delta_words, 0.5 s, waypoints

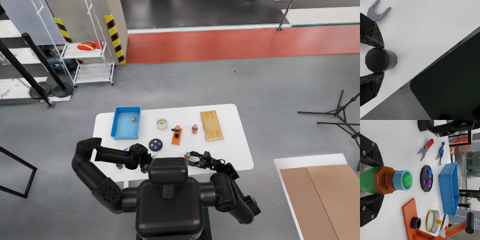R 57 1377 567, -83 37 41, 44 0 90, 44. L -217 1368 478, 0 100 0, -54 0 -84, 42. Camera 1405, 0 84 54, 100 -1 0

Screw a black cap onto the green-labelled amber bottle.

R left 11 up 45 away 15 tipaway 4 cw 4 tipright 3 close 44 L right 11 up 58 away 9 tipaway 1 ccw 10 tipright 4 close 42
